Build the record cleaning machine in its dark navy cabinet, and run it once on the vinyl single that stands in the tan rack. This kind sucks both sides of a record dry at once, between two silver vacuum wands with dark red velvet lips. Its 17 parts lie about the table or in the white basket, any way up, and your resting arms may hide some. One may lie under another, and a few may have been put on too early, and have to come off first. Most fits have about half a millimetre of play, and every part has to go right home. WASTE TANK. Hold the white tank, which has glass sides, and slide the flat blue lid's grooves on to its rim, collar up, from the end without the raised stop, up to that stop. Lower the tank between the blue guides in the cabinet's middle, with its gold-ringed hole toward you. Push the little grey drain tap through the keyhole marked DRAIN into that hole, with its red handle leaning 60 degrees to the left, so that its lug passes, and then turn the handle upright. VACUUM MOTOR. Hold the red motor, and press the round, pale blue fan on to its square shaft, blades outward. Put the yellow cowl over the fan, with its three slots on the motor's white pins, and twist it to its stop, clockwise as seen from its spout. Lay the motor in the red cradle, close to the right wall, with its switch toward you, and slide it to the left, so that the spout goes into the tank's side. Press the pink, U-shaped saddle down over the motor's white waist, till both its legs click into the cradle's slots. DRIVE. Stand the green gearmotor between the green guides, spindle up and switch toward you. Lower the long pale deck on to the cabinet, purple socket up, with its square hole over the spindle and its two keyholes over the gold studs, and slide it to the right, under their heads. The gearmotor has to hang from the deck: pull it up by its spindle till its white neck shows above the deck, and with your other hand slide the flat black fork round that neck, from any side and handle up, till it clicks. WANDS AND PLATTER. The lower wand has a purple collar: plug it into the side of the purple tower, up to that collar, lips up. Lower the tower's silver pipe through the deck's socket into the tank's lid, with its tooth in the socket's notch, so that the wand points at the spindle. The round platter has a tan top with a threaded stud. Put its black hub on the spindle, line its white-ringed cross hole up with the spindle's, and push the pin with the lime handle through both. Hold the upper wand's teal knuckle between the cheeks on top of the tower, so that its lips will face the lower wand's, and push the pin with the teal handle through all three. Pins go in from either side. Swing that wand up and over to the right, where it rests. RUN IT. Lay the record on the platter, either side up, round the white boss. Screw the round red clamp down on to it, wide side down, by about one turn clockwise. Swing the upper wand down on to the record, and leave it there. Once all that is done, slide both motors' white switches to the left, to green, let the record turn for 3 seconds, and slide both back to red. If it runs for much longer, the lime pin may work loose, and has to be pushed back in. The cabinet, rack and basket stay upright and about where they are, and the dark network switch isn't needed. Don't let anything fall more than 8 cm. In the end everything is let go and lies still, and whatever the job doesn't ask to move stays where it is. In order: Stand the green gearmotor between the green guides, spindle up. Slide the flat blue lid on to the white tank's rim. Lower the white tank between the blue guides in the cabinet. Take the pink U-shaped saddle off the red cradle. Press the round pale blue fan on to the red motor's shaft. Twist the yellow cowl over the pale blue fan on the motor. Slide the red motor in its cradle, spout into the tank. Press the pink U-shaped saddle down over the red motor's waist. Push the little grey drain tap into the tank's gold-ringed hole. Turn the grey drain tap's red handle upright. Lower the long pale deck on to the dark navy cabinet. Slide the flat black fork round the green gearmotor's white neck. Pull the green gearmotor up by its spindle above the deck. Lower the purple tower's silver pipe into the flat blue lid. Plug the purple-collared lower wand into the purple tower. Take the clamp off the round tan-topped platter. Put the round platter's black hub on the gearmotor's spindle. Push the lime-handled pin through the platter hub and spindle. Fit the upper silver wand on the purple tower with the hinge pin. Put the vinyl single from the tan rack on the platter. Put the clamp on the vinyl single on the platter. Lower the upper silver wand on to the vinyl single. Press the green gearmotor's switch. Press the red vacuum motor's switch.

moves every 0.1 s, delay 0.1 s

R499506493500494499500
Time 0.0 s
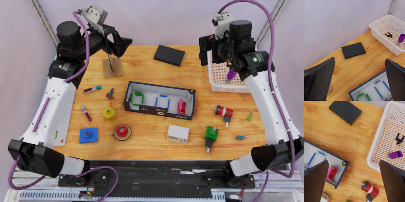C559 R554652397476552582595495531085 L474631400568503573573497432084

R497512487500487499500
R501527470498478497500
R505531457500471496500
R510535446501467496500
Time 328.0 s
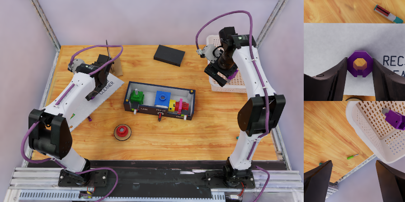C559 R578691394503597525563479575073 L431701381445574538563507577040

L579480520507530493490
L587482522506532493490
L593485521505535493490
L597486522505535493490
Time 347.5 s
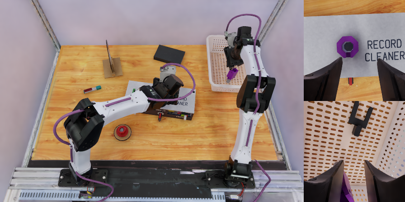C559 R605721437511587548596478518034 L516708383522567571597492478059

R506509518505504502500 L487506499498497506500
R504502514506502501500 L491507499498499504500
R504496513506502501500 L496506500
R503495512506501501500 L500504501
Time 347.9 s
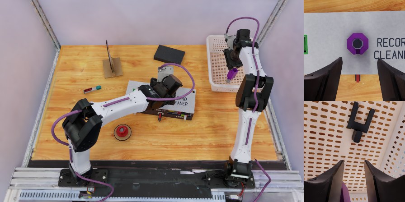C559 R606726438511587548597479516034 L512708383516569571598497481059

R503495510505501501500 L502503500
R503495510505501501500 L503503499
R502495510505501501500 L503503499
R502496509504501501500 L503503499
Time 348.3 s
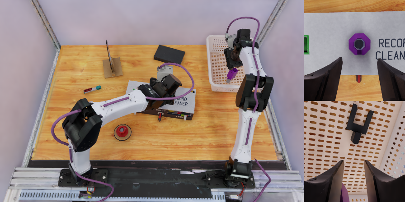C559 R607726439511587549597479515034 L512708383516569571598497481059

R501497507503501501500 L503502499
R501498505 L503502500
R500501502 L503501500
R499503499 L503501500
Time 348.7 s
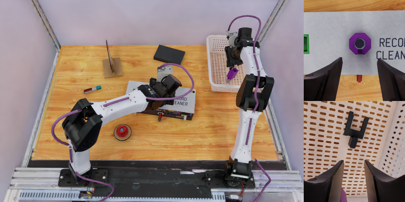C559 R607724442511585552597479513034 L511709383515569571598497481059

R500503498 L503501500
R500502498 L503501500
R500501498 L503501500
R500501498 L502501499
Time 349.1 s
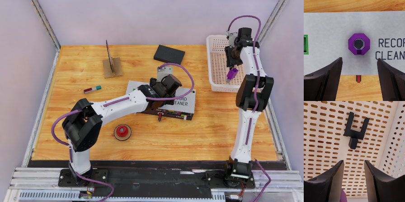C559 R607724442511585552597480513034 L512708383516569571598497481059

R500501498
R500501498
R500501498
R500501498
R500501498
R500501498
R500501498
R500501498
hold
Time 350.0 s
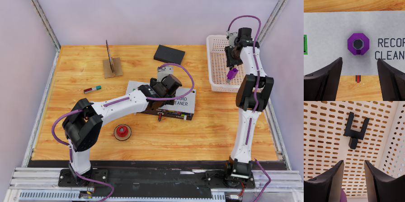C559 R607724442511585552597480513034 L512709383516569571598496481059

R500501498
hold
R500505501
R500509503
R501515506
R502518509
R502512510
R502507512
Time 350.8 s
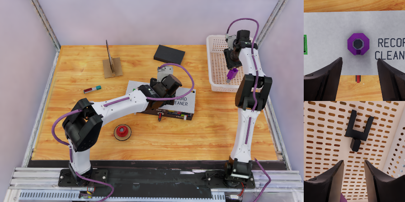C559 R607729441510586550597480514034 L512709383516569571598496481059

R503502513503500499500
R503498513504500499500
R502500512503500499500
R502503509
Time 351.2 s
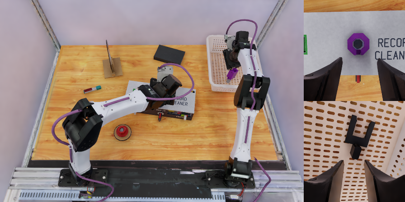C559 R608733444510586550597481514034 L512709383516569571598496481059

R502503510
R502502508
R502502507
R502501508
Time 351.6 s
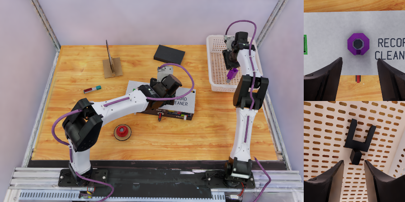C559 R608735445510586550597480514034 L512709383516569571598496481059

R502500507
R502499505
R501498503
R501497503
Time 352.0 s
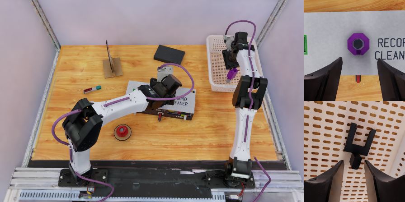C559 R608736446510586550597480514034 L512709383516569571598496481059

R501496503
R501496503
R501497503
R501498501
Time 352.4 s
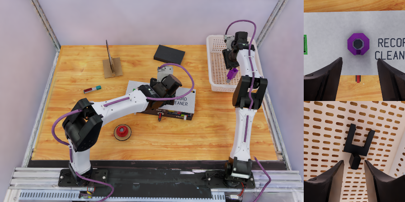C559 R608735447510585551597480514034 L512709383516569571598496481059

hold
hold
hold
R500501500500500500466
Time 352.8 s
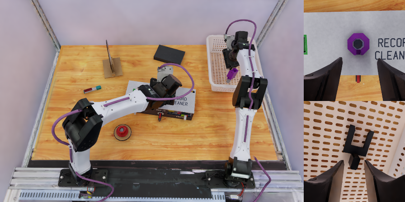C559 R608735447511585551597480513034 L512709383516569571598496481059

R500501500500500500466
R500501500500500500478
R499503499500500500489
R499503499500500500489
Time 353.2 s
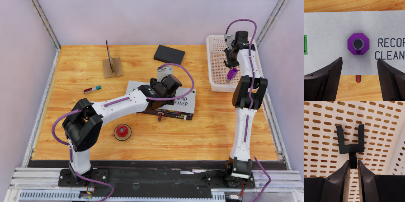C559 R608734447511585552597480513012 L512709383516569571598496481059

R499503499500500500489
R499503499
R499502499
R499502498
R499502498
